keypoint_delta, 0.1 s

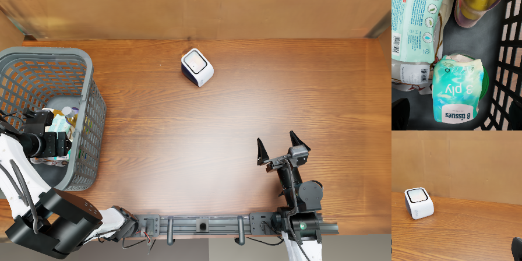R 242 697 216, -21 0 98, 98 -1 21, 98. L -419 714 199, 3 97 26, 100 -5 7, 79. Camera 896, 0 95 33, 100 0 0

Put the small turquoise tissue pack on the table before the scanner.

R500500500 L499500498501505489491498501
